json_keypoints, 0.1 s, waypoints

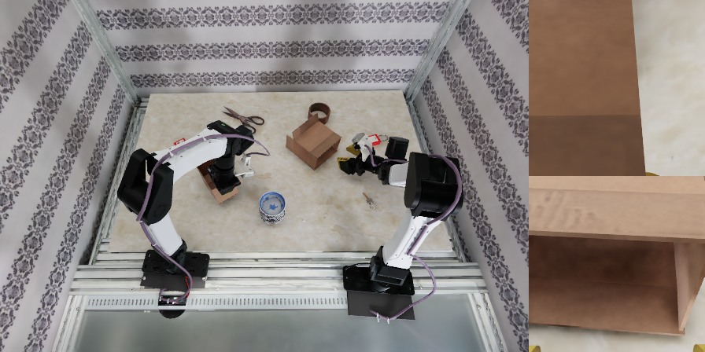R 408 -216 67, 54 74 -39, 80 -60 -1, 53. L 222 183 99, -13 16 -98, -80 -61 1, 2. Camera -193 -7 925, 50 6 -87, 9 -100 -2
{"right": {"points": [342.7, -304.8, 113.3, 378.5, -193.8, 67.1, 437.5, -237.5, 66.2]}, "left": {"points": [237.7, 163.9, 215.9, 213.2, 176.7, 98.6, 230.9, 190.2, 98.5]}}

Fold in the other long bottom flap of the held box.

{"right": {"points": [342.8, -305.2, 112.3, 378.5, -194.1, 66.3, 437.4, -237.2, 65.7]}, "left": {"points": [236.6, 169.9, 186.0, 208.3, 188.2, 70.4, 224.1, 200.6, 70.3]}}
